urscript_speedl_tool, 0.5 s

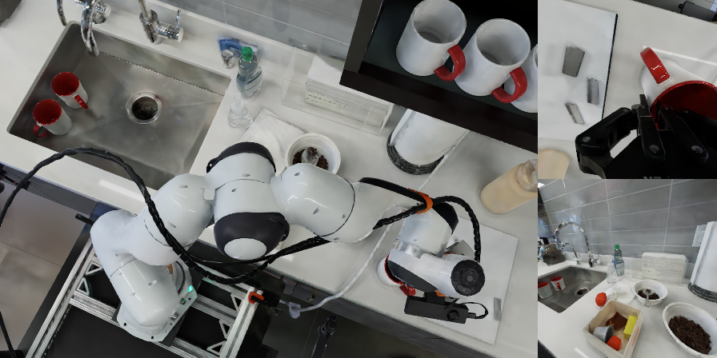R 374 1307 154, -1 99 15, -98 -3 18, 7. Camera 1401, 0 96 29, 100 0 0

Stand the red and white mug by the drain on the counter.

speedl(in_tool([0.000, -0.001, 0.000, 0.00, 0.00, 0.00]), a=5)
rq_move(255)
